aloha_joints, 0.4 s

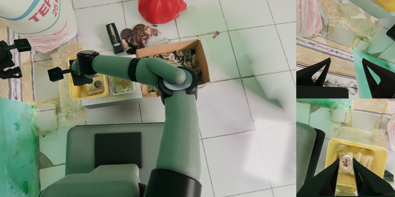R joints -70 9 -83 -86 31 35 -42, 381 145 257, -12 39 -91, 96 27 -1, 36. L joints -87 50 -100 -70 31 34 -57, 436 388 303, -6 9 -99, -87 -49 1, 89. Camera 154 -117 985, 18 -3 -98, -5 -100 2
[-1.518, 0.872, -1.743, -1.230, 0.544, 0.590, -0.989, 0.99, -1.227, 0.151, -1.450, -1.501, 0.550, 0.617, -0.728, 0.40]

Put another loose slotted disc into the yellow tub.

[-1.518, 0.872, -1.743, -1.230, 0.544, 0.590, -0.989, 1.00, -1.207, 0.136, -1.464, -1.472, 0.536, 0.594, -0.718, 0.33]
